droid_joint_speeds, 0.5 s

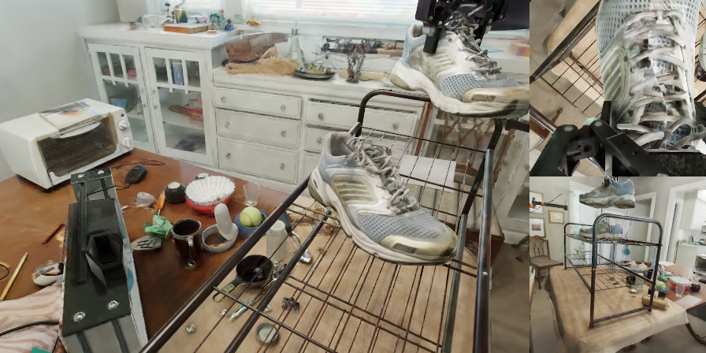R joints -12 -23 1 -121 0 99 33, 429 -81 542, 0 -1 -100, 70 71 0, 75. Camera 394 541 637, 44 -73 -52, -85 -52 1

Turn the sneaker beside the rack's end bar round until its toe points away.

[-0.28, -0.01, 0.23, 0.01, 0.09, -0.02, 1.76, 0.59]
